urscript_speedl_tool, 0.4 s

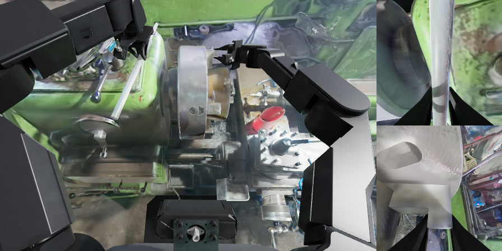R 112 564 567, -80 37 47, -1 -80 61, 27. L -157 470 461, 4 100 -6, -96 6 26, 20. Camera 547, 0 91 41, 100 0 0

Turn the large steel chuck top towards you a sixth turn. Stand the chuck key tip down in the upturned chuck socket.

speedl(in_tool([0.043, -0.005, -0.028, -0.17, 0.00, -0.25]), a=5) # right
rq_move(255) # right
speedl(in_tool([0.008, -0.099, -0.053, 0.20, -0.21, -0.15]), a=5) # left
rq_move(255) # left
